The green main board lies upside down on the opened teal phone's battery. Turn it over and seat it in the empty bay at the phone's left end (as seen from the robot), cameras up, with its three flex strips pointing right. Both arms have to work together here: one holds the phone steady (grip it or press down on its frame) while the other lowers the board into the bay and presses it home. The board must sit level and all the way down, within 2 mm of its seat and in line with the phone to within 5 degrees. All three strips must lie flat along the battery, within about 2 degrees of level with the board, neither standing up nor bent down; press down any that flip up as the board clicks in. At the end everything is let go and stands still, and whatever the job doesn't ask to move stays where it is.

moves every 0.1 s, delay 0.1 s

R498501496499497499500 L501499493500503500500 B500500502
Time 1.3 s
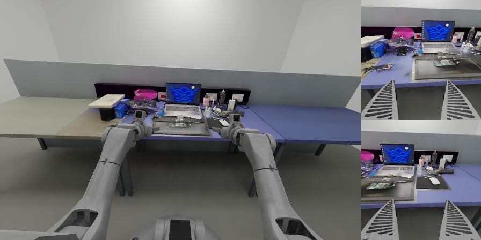C527 R571610441504542591600498497119e556594284 L458613441504543590600500495119e439594284 E500527

R496501491498495498500 L502497486500506500500
R493503482496491497500 L504498474500510500500
R490505477494488497500 L504498465501513499500
R494505480495490497500 L501500469500511500500
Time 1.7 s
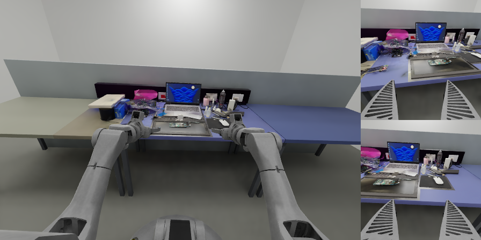C527 R568610435495545589600495508119e562595282 L461610433517541589598498482119e432595279 E500527

R494504480495490496500 L501500469500511501500
R490505476495488496500 L504497465500513500500
R493504477495488496500 L502498466500512500500
R493505477494488496500 L504497466501513500500
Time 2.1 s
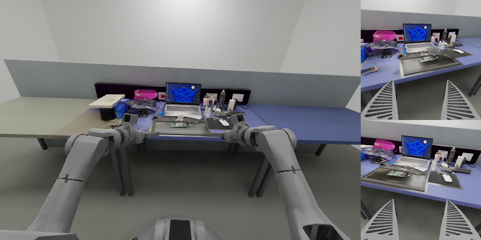C527 R564611427483551584597492524119e573595281 L461609420532541585594498466119e421594269 E500527

R493505476494488495500 L505495464501514500500
R493502478495489496500 L504496466501513500500
R493501478495489496500 L505496466501513500500
R492501477495487495500 L506496463501514500500
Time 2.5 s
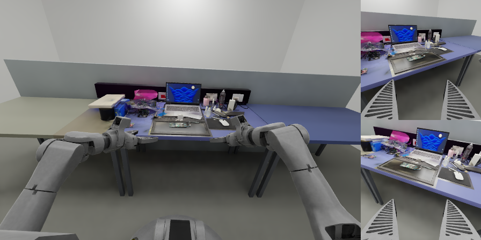C527 R560612418473559576591490540119e584593280 L464606407548539579586498449119e411591260 E500527

R494501479496488496500 L505496466501513500500
R495501479496489496500 L505496466501513500500
R491500478495488496500 L506495464501514500500
R492499480496488496500 L505496466501513500500
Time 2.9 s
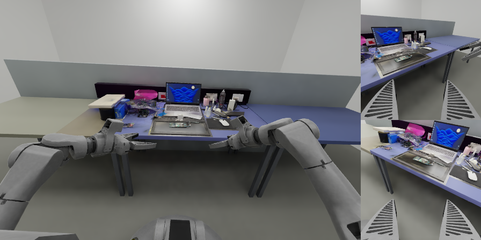C527 R556614408463565566582489556119e595588280 L466603393562538568574499433119e403587253 E500527

R495499480496488496500 L504497466500513500500
R492500478495487496500 L505496464500514499500
R493499481496488496500 L504496466501513500500
R494498481496489496500 L504497467501513500500
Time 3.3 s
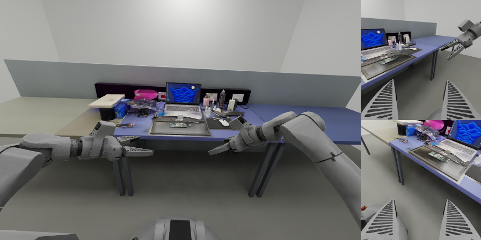C527 R553614400456572555570489570119e604582281 L467601379574536556561499420119e398581248 E500527

R492499478495487495500e522477506 L505496464501514499500
R494498481496488496500e520478506 L503496468501512499500e482478492
R496496480496487495500 L503496473500510500500e481475494
R491499472494484495500 L501499475500510501500
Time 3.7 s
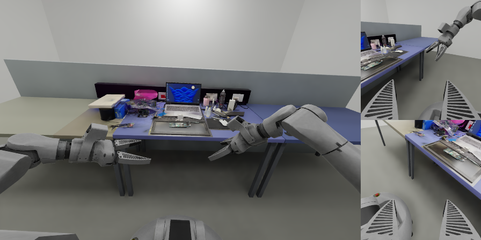C527 R549615391452577542558491581119e610575283 L470598367583534544547499412119e393577245 E500527

R491496474495484495500 L501499483500507500500
R494495480496487496500 L499500494e489483498
R495496484497489496500e511478509 L499500498e488481498
R496497488498491497500e510478508 L498504499
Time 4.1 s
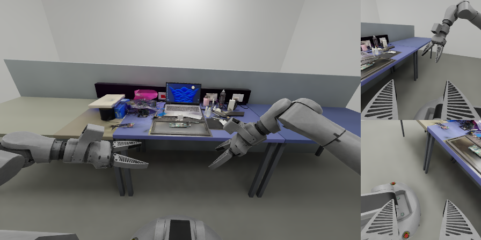C527 R544617379450583524539497592119e614568287 L470597362586534538540499409119e389571245 E500527

R499493494499493498500 L500502499
R499495495499495498500
R498497494499495498500 Le492486500
R498498494499496499500e506486504 Le491483500
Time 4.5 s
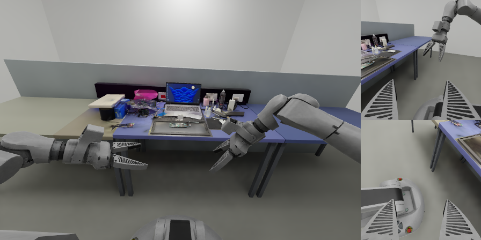C527 R543616375451585516529499596119e617561289 L470597362586534538540499409119e387568244 E500527

R498498495499496499500e507485503 L498504499
R501495501501497498500
R499496499500497499500
R498499495499497499500 Le494487501
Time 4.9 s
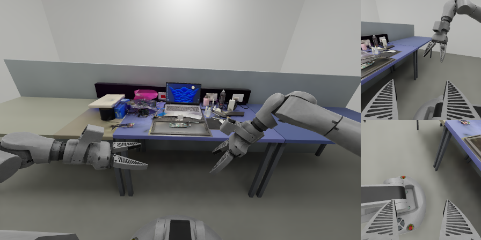C527 R542616373451586513525500597119e618558290 L470598362586535538540499408119e386565244 E500527

R499499497e503491502 Le494488501
Re504492501
R501496504
R500498502
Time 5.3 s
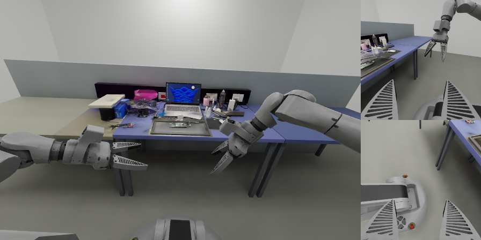C527 R542616371452587511523501597119e619556291 L470599362586535537540499408119e385562245 E500527

hold
hold
hold
hold
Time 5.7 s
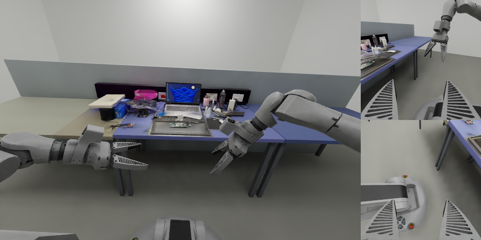C527 R542616372452587511523500597119e619556291 L470598362586535538540499409119e385562245 E500527

B505499501
B510497503
B515496504
B518495505
B520494505
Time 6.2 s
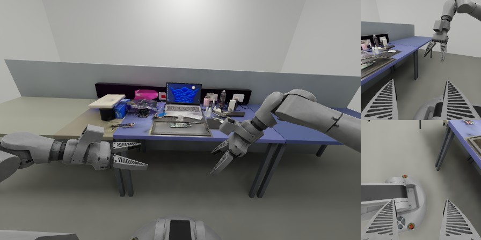C527 R542616372452587511523500597119e619556292 L470598362586535538540499409119e385562245 E500527

B521493505
B521493505
B521493505
B521493506
